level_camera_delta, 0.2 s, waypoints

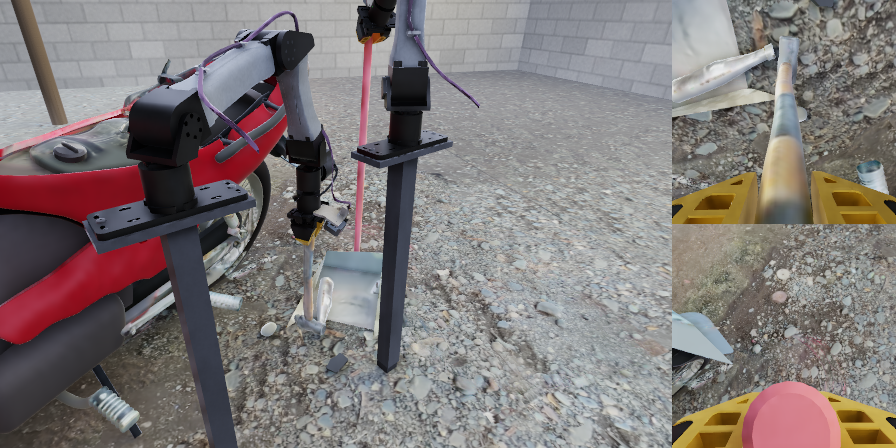R 90 74 1237, -24 67 71, 95 1 31, 23. L -69 512 884, -2 100 1, -42 0 -91, 22. Camera 853, 0 47 88, 100 0 0

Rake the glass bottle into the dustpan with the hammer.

R500500500500499500477 L495502487493500503478
